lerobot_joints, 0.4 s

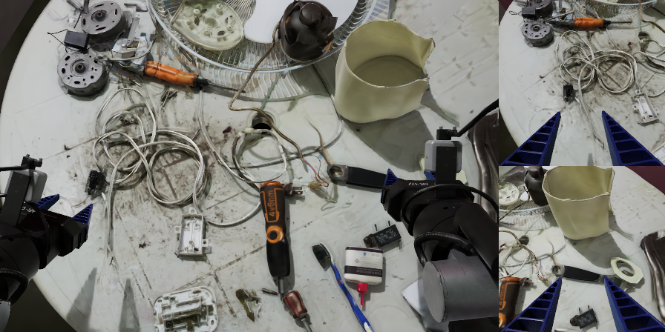R joints -17 -10 -4 -137 -12 98 -84, 431 -213 180, 72 9 -68, 9 -100 -4, 58. L joints 13 42 20 -137 51 72 84, 355 317 157, 67 -19 -72, -22 -97 5, 57. Camera 174 23 979, 30 2 -95, 6 -100 0
{"right_j1.pos": -16.7, "right_j2.pos": -9.5, "right_j3.pos": -4.3, "right_j4.pos": -136.6, "right_j5.pos": -11.9, "right_j6.pos": 98.3, "right_j7.pos": -84.0, "right_grip.pos": 56, "left_j1.pos": 13.0, "left_j2.pos": 42.3, "left_j3.pos": 20.2, "left_j4.pos": -137.3, "left_j5.pos": 51.4, "left_j6.pos": 72.2, "left_j7.pos": 84.5, "left_grip.pos": 55}

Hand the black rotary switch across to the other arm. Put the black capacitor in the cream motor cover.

{"right_j1.pos": -27.5, "right_j2.pos": -25.3, "right_j3.pos": 6.3, "right_j4.pos": -127.3, "right_j5.pos": -22.0, "right_j6.pos": 109.5, "right_j7.pos": -61.4, "right_grip.pos": 40, "left_j1.pos": -9.6, "left_j2.pos": 49.8, "left_j3.pos": 6.0, "left_j4.pos": -121.0, "left_j5.pos": 50.6, "left_j6.pos": 87.9, "left_j7.pos": 76.1, "left_grip.pos": 34}
